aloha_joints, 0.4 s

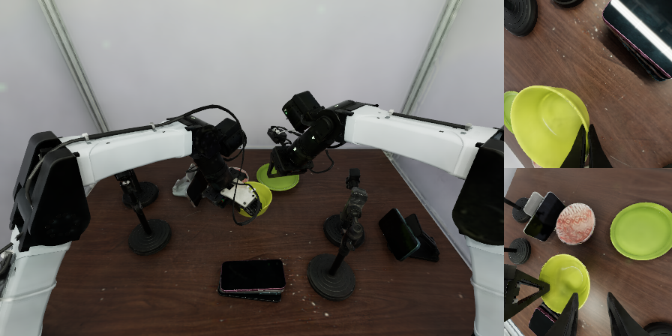R joints 37 120 110 -48 -10 14, 406 -60 161, 31 45 -84, 47 -84 -28, 34. L joints -42 127 115 -63 16 93, 335 42 104, -1 -36 -93, -69 68 -25, 4. Camera -88 6 583, 77 0 -63, 0 -100 0
[-0.734, 2.221, 2.000, -1.107, 0.272, 1.620, 0.04, 0.641, 2.092, 1.915, -0.845, -0.183, 0.252, 0.36]

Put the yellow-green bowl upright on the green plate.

[-0.734, 2.221, 2.000, -1.107, 0.272, 1.620, 0.00, 0.669, 2.174, 1.788, -0.626, -0.208, 0.299, 0.37]
